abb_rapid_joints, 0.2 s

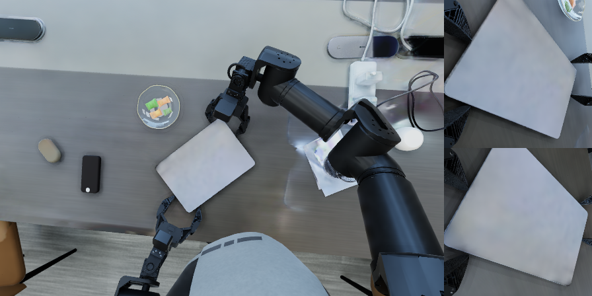R joints -41 -25 55 -60 9 -25 85, 350 -69 -2, -43 46 -78, 73 69 0, 92. L joints 61 31 -6 -130 -4 14 -15, 152 140 -1, 52 -51 -69, -71 -71 0, 92. Camera 290 -98 787, 0 7 -100, -35 -94 -6
T_ROB_R: MoveAbsJ [-40.5,-24.8,55.3,-59.8,9.2,-24.8,85.1], vmax, fine, tool0;
T_ROB_R: g_MoveTo 92.4;
T_ROB_L: MoveAbsJ [61.2,31.2,-5.6,-130.2,-3.5,13.6,-15.0], vmax, fine, tool0;
T_ROB_L: g_MoveTo 92.4;

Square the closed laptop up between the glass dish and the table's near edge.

T_ROB_R: MoveAbsJ [-40.7,-24.8,55.6,-59.8,9.1,-24.9,85.1], vmax, fine, tool0;
